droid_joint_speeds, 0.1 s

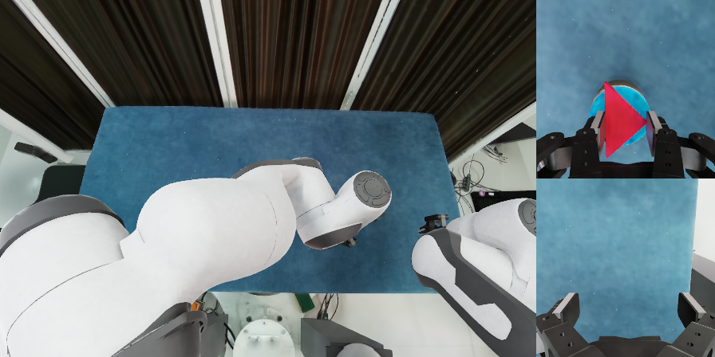R joints -12 -20 -17 -167 -11 147 24, 301 -401 132, 0 0 -100, -100 -3 0, 85. L joints -22 25 -28 -125 20 145 -51, 357 -180 75, -1 0 -100, -84 -54 1, 34. Camera 189 -6 869, 36 1 -93, 4 -100 0

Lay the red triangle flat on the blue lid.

[0.00, 0.00, 0.00, 0.00, 0.00, 0.00, 0.00, 0.00, 0.00, 0.00, 0.00, 0.00, 0.00, 0.00, 0.00, 1.00]
